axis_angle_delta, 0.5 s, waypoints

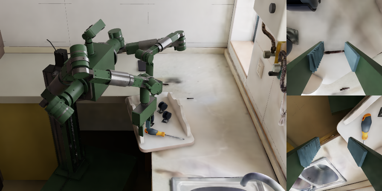R 385 -248 168, 0 0 -100, 21 98 0, 59. L 284 149 51, 0 0 -100, -96 30 0, 42. Camera 775 -1443 1226, -26 78 -56, 95 31 0

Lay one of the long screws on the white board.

right position: 0.0 0.0 0.0; rotation: 0.37 -0.69 0.63 0.5; gripper: 5.9
left position: 0.2 0.0 -1.5; rotation: 0.63 -0.23 0.74 0.1; gripper: 4.1
